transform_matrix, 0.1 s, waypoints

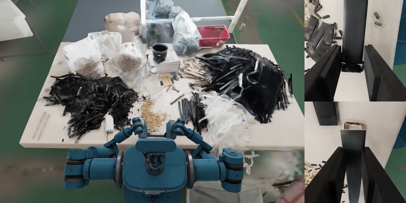R 330 -103 53, 0 26 -97, -100 1 0, 15. L 334 59 48, 0 -21 -98, -100 -1 0, 22. Camera -148 22 1396, 51 -1 -86, 1 -100 1
right matrix: -0.008 -1.000 0.004 0.330 -0.965 0.009 0.262 -0.103 -0.262 -0.002 -0.965 0.053; gripper: 0.015
left matrix: 0.015 -1.000 0.001 0.334 -0.978 -0.015 -0.207 0.059 0.207 0.002 -0.978 0.048; gripper: 0.022

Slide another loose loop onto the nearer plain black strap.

right matrix: -0.016 -1.000 0.008 0.331 -0.964 0.017 0.264 -0.104 -0.264 -0.003 -0.964 0.054; gripper: 0.009
left matrix: 0.016 -1.000 0.005 0.334 -0.978 -0.017 -0.210 0.054 0.210 -0.002 -0.978 0.047; gripper: 0.015
